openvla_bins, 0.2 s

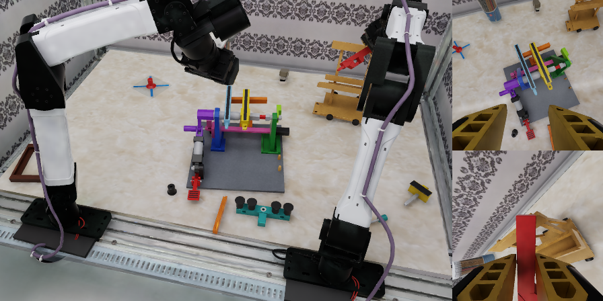R 386 -273 1034, -1 -1 100, 53 85 1, 18. L -20 -165 831, 22 16 96, 90 34 -26, 43. Camera 755, -1 -71 -70

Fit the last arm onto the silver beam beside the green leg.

115 132 132 132 117 135 0 139 136 119 132 132 126 121
